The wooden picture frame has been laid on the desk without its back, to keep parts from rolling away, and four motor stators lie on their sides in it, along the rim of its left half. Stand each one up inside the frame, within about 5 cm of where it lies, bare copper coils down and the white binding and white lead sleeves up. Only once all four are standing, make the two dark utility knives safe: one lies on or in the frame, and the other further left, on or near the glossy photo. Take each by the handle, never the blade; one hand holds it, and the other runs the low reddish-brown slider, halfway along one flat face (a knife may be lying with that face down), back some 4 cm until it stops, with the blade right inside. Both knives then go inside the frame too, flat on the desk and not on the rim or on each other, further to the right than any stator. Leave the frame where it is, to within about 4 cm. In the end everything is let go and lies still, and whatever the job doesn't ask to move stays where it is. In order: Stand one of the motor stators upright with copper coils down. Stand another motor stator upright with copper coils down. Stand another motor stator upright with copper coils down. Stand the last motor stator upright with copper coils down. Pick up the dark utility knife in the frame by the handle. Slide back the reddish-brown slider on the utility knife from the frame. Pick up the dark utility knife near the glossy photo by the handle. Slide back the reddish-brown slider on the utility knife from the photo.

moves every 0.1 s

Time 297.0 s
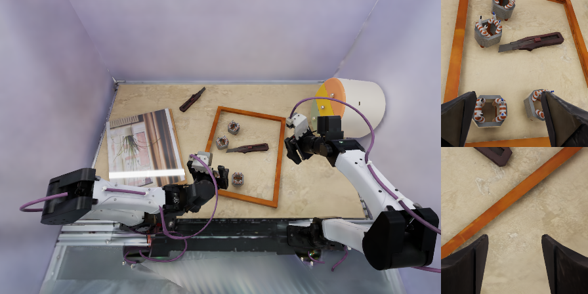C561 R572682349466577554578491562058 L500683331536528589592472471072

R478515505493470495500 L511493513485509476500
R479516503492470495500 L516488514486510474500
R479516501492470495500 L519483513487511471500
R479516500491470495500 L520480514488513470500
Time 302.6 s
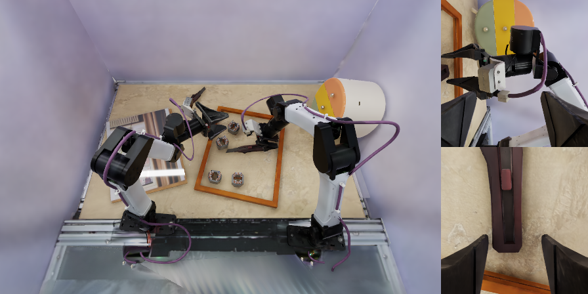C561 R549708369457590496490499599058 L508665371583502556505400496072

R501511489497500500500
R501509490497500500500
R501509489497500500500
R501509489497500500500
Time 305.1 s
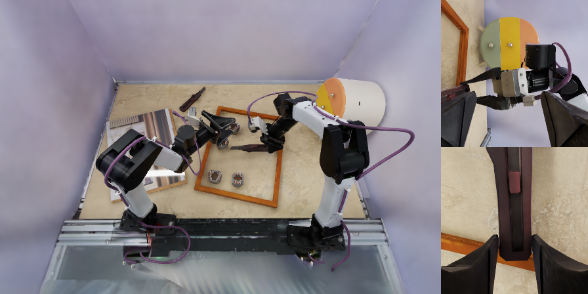C561 R553701360456589491507514599036 L515668368572503570507400497072

R500453519507521499490 L514501488
R498448521507525496490 L505499497
R495441519509528494490 L499497503
R492436516509530493490 L498496504
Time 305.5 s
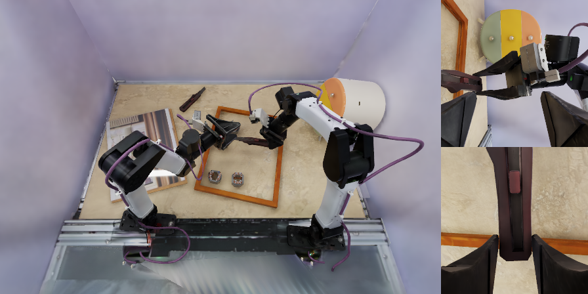C561 R553692361459591499529514595036 L518669365572503569507400497072

R487435508510529493490 L498497503
R486437505510528494490 L499497502
R489444505510524495490 L499497502
R490451507511519497490 L499498501
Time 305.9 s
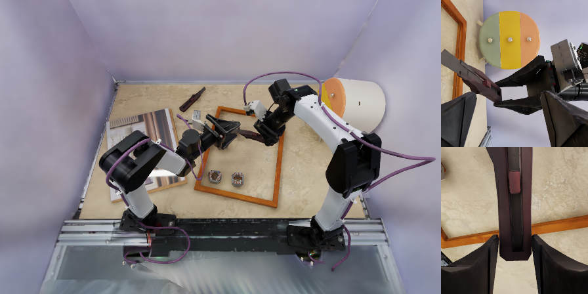C561 R548681358466594507548511587036 L518669365572502570507400497072

R490457511511514500490 L499498501
R490462512512511501490
R490463514512508502490
R491464516513506502490
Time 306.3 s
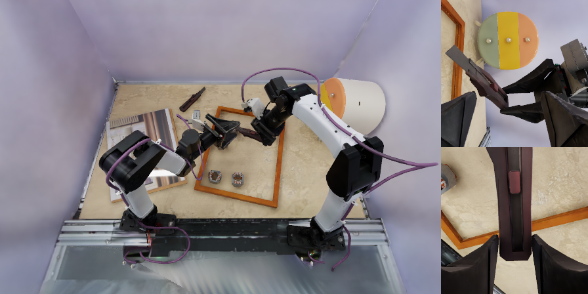C561 R545676356470595510557509582036 L518668365572501570506400496072

R491464517514505503490
R492465517514504503490
R492465516514504503490
R491465517514503503490
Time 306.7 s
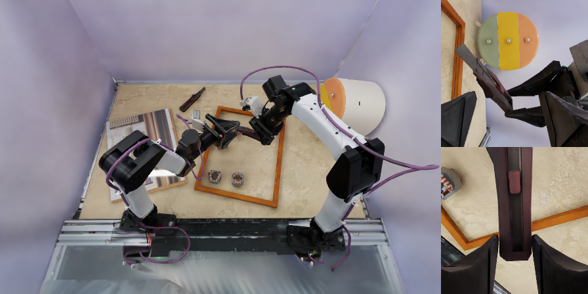C561 R543673355470595512559509580036 L518668365572501570506400496072

R492466518514503504490
R494468518514502503490
R496470518513502503490
R497471519513502503490
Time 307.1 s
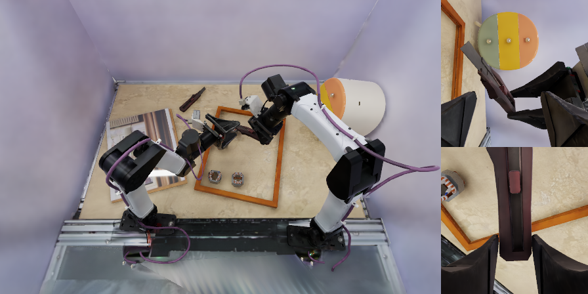C561 R542672355470595513560508579036 L518668365572501570506400496072

R497472519513501503490
R497472519513501503490
R497472519513501503490
R497474518512501503490
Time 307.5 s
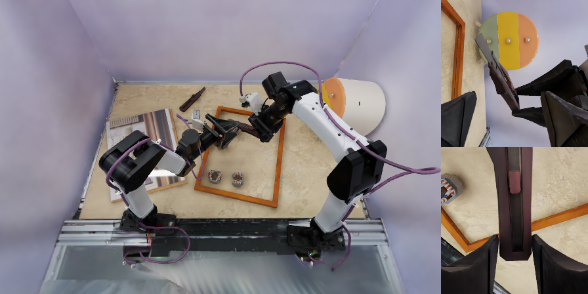C561 R542670356470594516561506579036 L518668365572501570506400496072

R497481513509501502490
R498491509506500502490
R499500506
R499505504
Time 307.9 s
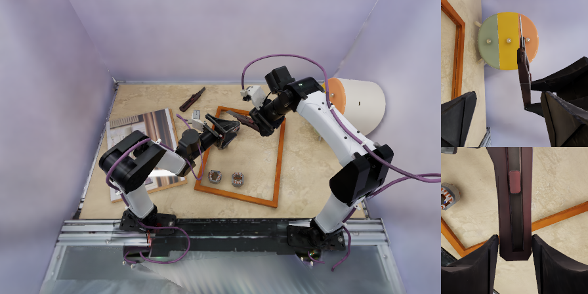C561 R541664359468591524561500579036 L518668365572501570506400496072

R500506502
R500506500
R500506499
R500507498
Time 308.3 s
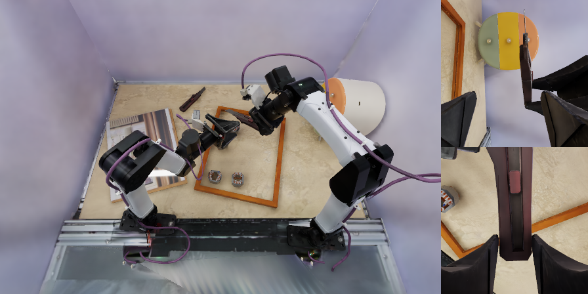C561 R541663360467591526561500579036 L518668365572501570506400496072

R500507498
R501506498
R501506497
R500506497
R500505498
R499502499
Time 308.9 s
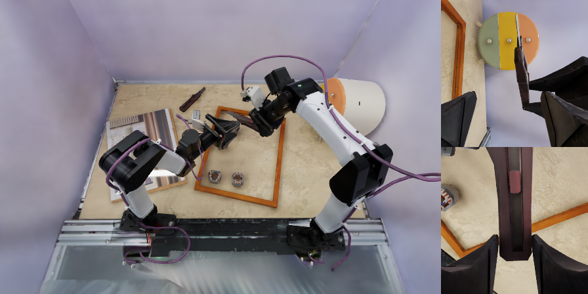C561 R541665359468591525561500579036 L518668365572502570506400496072

hold
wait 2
L505495504497499499500
L509490509496499497500
L513490515496499497500
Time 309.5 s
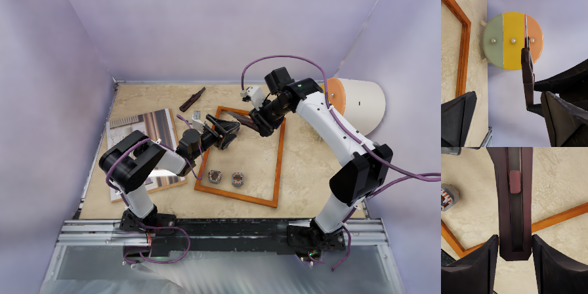C561 R541665359468591525561500579036 L518670366571505570508400498072

L516486519499499496500
L515489518500499496500
L513498515498499497500
L511501513498499498500
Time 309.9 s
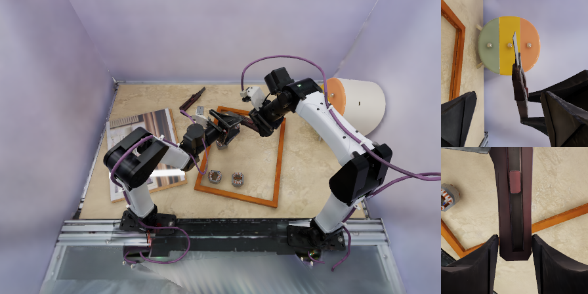C561 R541665359467591524561501579036 L522669370571504570506400499072

L511497512499499497500
L511494512500499497500
L511494511500500497500
L511494512500500497500
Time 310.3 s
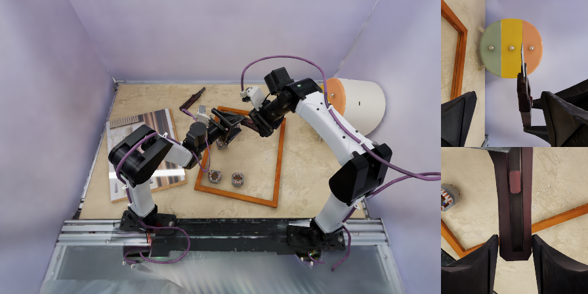C561 R541665359467591524561501579036 L523670372571505571507400500072

L510494510500500497500
L508494507500500497500
L506493504500500497500
L506492503500500497500
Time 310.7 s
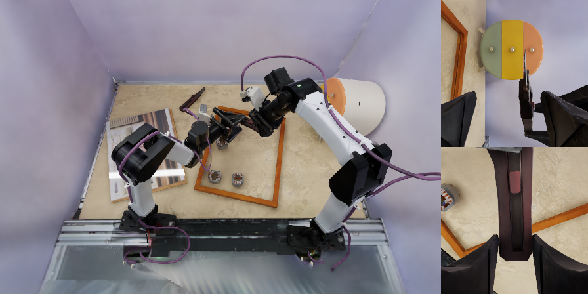C561 R541665359467591524561501579036 L524670374571505571507400500072

L506492503500500497500
L506492503500500497500
L505493504500500497500
L502496503
hold
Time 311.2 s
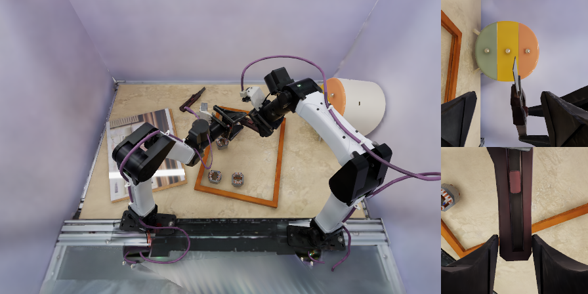C561 R541665359467591524561501579036 L525668375571503571504400500072

hold
hold
hold
L500500500501500500463
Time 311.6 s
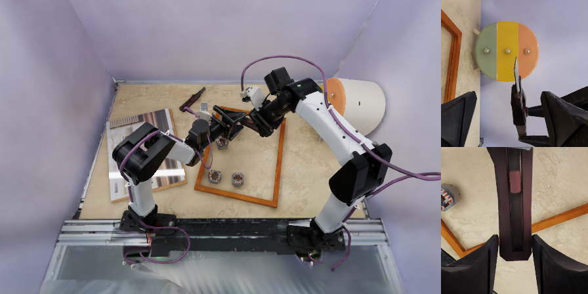C561 R541665359467591524561501579036 L525668375571503571504400501072

L500499500501500500463
L500500500501500500473
hold
hold
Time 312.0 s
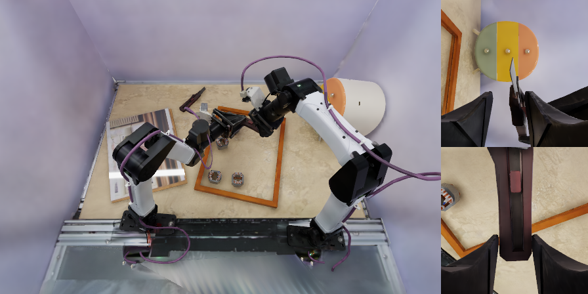C561 R541665359467592524561501579036 L525669375571503571504400500035

hold
hold
L503499497
L506499495
L509500493500500500492
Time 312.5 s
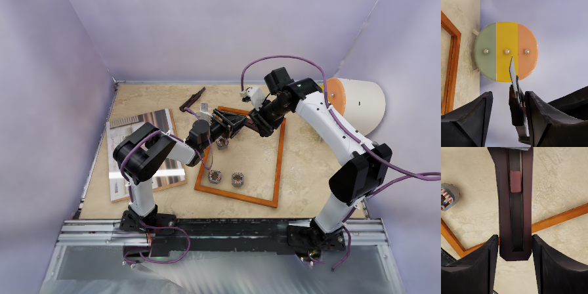C561 R541665359467592524561501579036 L526668375570502571503400500035

L511500491500500500492
L512501491500500501494
R499499503 L513503491
R499499503 L514504491
